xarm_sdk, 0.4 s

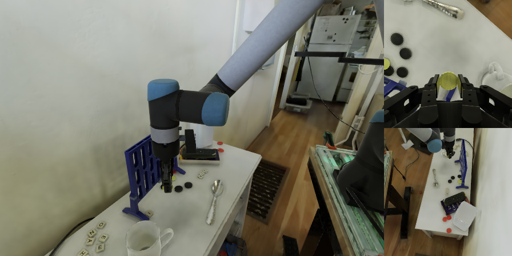R 543 161 139, -1 0 -100, -42 91 0, 29. Camera 323 548 525, 32 -85 -42, -93 -36 1
arm.set_servo_cartesian([542.9, 160.6, 138.9, 179.7, -0.2, -155.1])
arm.set_gripper_position(288)

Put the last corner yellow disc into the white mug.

arm.set_servo_cartesian([536.1, 306.4, 128.2, 179.6, -0.2, -155.0])
arm.set_gripper_position(1)
